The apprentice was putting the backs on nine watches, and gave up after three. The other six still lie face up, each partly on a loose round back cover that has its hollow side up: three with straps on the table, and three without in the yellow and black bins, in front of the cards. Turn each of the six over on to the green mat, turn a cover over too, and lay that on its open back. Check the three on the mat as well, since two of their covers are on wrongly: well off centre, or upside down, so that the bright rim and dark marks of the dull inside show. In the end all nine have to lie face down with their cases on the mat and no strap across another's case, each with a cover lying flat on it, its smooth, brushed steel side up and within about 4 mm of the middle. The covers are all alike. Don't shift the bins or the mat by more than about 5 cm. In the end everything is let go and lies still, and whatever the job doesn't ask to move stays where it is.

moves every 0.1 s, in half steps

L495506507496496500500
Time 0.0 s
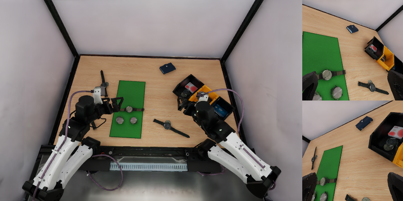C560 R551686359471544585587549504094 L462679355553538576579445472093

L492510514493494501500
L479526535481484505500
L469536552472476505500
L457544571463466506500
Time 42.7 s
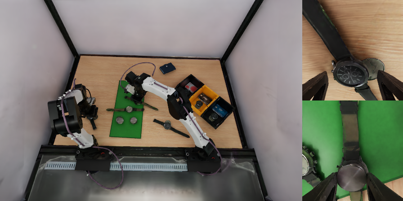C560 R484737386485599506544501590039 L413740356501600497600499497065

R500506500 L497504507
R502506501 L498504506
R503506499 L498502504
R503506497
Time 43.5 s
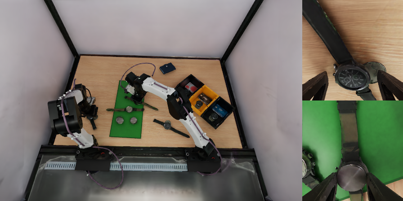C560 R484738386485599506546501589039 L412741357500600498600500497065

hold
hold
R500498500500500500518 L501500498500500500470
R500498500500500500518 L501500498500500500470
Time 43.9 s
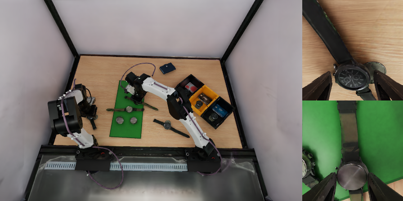C560 R484738386485599506546501589048 L412741357500600498600500497049

R500498500500500500514 L501500498500500500480
L500500500500500500492
L500500500500500500492
L500500500501500498492
R500494500 L500496500
R500492500 L502494501
R502484501 L500478500
R502474501 L500464500
R504456500499502502500 L500432500
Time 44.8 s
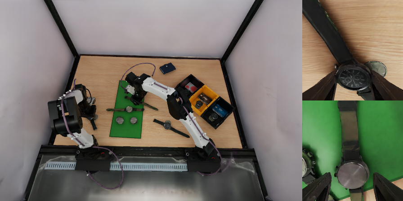C560 R485738386486599506546501589055 L413740356500600497600500497043

R504438500500506506500 L500402506
R512422498497518523500 L515380517514502497490
R519408497495532537500 L534374517523504492490
R526396494492550560500 L580392512537508479490
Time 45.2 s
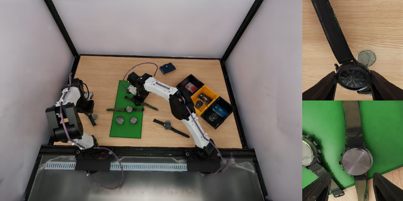C560 R489734382484599502552507585055 L413726358500600504600500497043

R524388506492566581500 L619404515550514464490
R519394512490572596500 L656418526562520450490
R508400516487572603500 L676432530569526440490
R497402518486564607500 L684438543570532432490
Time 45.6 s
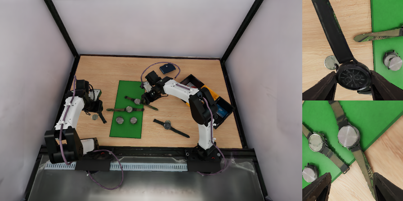C560 R499725379454588507573533560055 L433717359519594528598485484043

R495400517483556608500 L687430555573536424490
R497394516482546605524 L690418565571544419490
R503386514482536605524 L692408565570550417490
R506380511483526601516 L694398564566558415490
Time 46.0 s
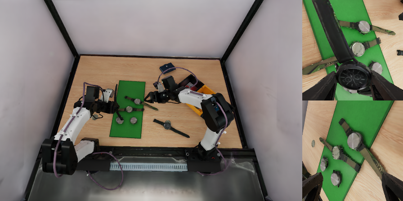C560 R504720379425564515565569532078 L458714364554573542583462460043

R512378507483516597500 L696388561564564414490
R516378503485506591500 L697384557562572415490
R523376497488498586500 L696378550561578417490
R528380490489488578500 L681374539561578422490
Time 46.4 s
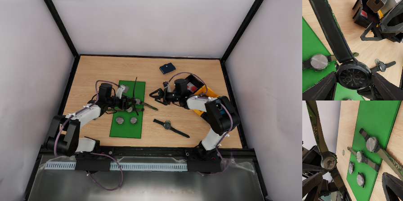C560 R509712379408535518538592514079 L485711371584544532553446434043

R533380483492480570500 L670368530559578427490
R530384480494474560500 L633364523557566437490
R528400475496470550500 L599364518555552447490
R513426475498470536500 L556384502546534463490
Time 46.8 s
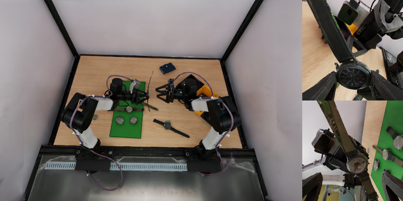C560 R514698378401509511510599508079 L503703376597518513521447418043

R501448477498474525500 L531410493534524475490
R491464481500480515500 L519434491527516483490
R487472486504486510500 L516446494521514487490
R492480492506492507500 L514450497518512488490
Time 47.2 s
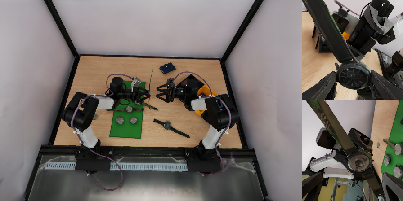C560 R513695377400502504502600505079 L505699375599513509514452414043

R493484495508494506500 L514454497517510490490
R496488498509494504500 L513460499515508491490
R498490499507496503500 L510476498510506496490
R498492499508496501500 L503488499
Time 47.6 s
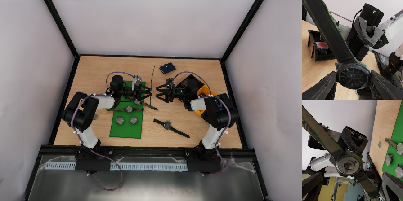C560 R513694376400501504501600505079 L507694375600508505508457410043

R498490499508496501500 L499498502
R498490499508496501500
R498490499508496501500 L497504501
R497492501508498501500 L499504502
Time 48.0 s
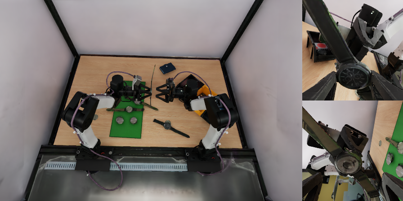C560 R513694376400501502501600506079 L507693375600508505508458410043

R498494504506500502500 L498504504
L498504504
L497504501
L499502502
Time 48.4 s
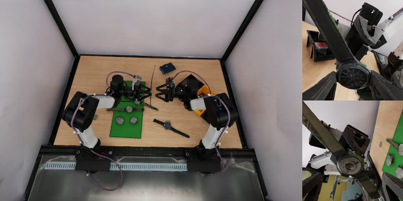C560 R513693376400500502500600508079 L507693375600508505508457410043

hold
hold
hold
hold
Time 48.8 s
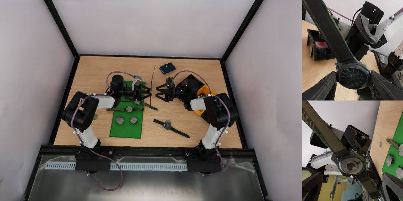C560 R513693376400500502500600509079 L507694375600509505508457410043

hold
hold
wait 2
R496500498
R494500500
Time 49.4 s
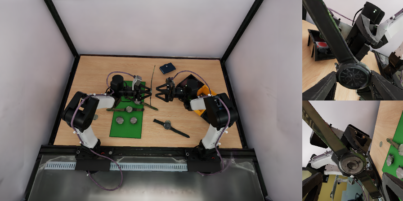C560 R512693376400500501500600509079 L507694375599509506509457410043

R486502498
R478502501
R471502503
R469504507
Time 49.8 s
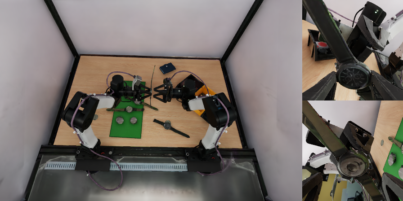C560 R509693374400500499499600509079 L507694375599509506509457410043

R472504510
R478504512
R486502513500506500500
R491502511
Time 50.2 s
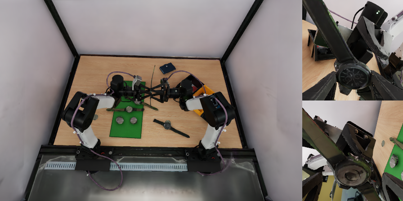C560 R505693375400499499499600509079 L507694375599509506509457410043

R495502511
R499502508
R499502508
R501502509
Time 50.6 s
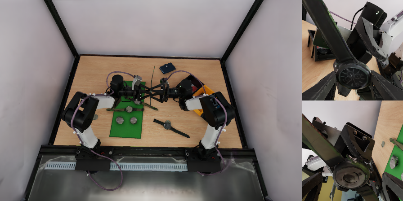C560 R505693375400499500499600509079 L507694375599508506509457410043

R501502507
R500502506
R500500504
hold
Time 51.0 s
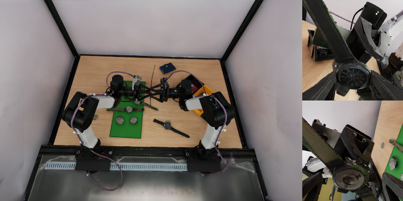C560 R505693376400500501500600509079 L507694375599508506509457410043

hold
hold
hold
R500502500498500499460
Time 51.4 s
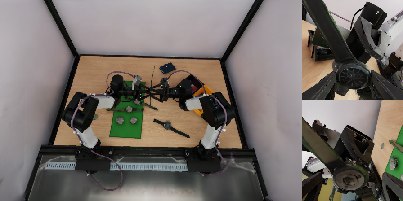C560 R505693376400499501500600509073 L507694375599508506509457410043

R500502500498500499460
R500502500498500499469
R500502500498500499491
R500502500498500499491
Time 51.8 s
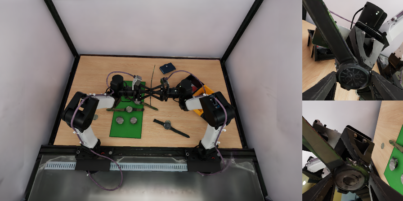C560 R505693376400499502500600509044 L507694375599508506509457410043

R500502500498500499491
L500500500501500498528
L500500500501500498528
L500500500501500498522
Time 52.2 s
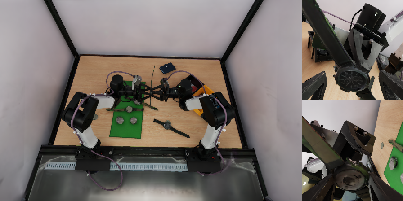C560 R505694376400500502500600507044 L507693375600508506508458410069

L498504499
R501496498 L498508499
R500496500 L498508499
R504496500 L494510500
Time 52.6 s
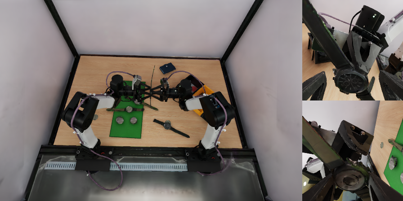C560 R505694376400500502500600507044 L507692375600507506508459409070

R507496499 L489510500
R516496498 L473510497495498502500
R524498495503500499490 L459512494494496504500
R519506482504502491490 L430522490485484511500
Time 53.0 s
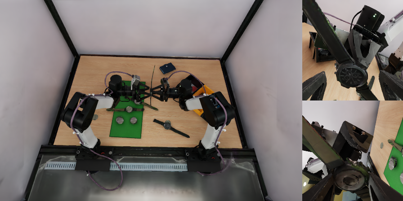C560 R505694376400501502501600507044 L504693376599507507510458410070

R513514469504506484490 L411530484478472517500
R493524445506508470490 L391548476465454527500
R477534432509510458490 L377568477455440535500
R462552421511504442490 L367590477444430546500
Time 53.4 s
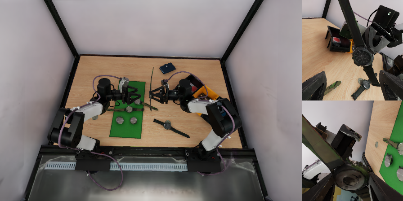C560 R503694370401511506512599510044 L488693373595517527532452418070

R462570421512500429490 L360608478434424553500
R467584428518492416490 L353626473425424560488
R470580433525484409490 L349640463416426565488
R474576428532468403490 L344644454413432568492
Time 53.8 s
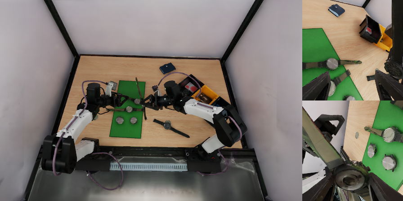C560 R493700359410544503544588520044 L467702371573546551569446451059

R480574424536456398490 L343630449412438569500
R487582423539442391490 L342610447417446569500
R497594420539430386490 L342600442417452569500
R506594418541416383490 L342602436410460569500
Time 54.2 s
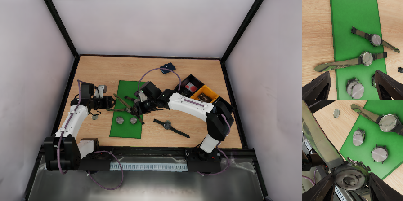C560 R482707348439579495567554551044 L445715368539580545591460492058

R516584420542406383490 L343596430407466567500
R526578433538408394490 L358590430414476559500
R536574441531414405490 L371582431421482554500
R549578462522436427490 L404572438437490541500
